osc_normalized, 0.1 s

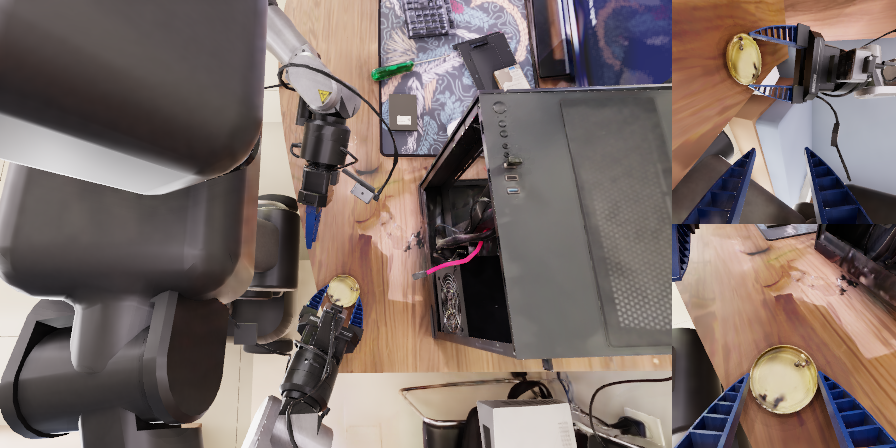R 188 -144 17, 31 76 -57, 93 -38 1, 68. L 127 -30 106, -18 -88 -43, -9 -42 90, 48. Camera 176 -172 812, 0 23 -97, 100 -2 0

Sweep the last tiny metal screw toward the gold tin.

[-0.003, 0.000, -0.002, 0.000, 0.000, 0.000, -0.13, 0.000, 0.000, 0.000, 0.000, 0.000, 0.000, 0.03]
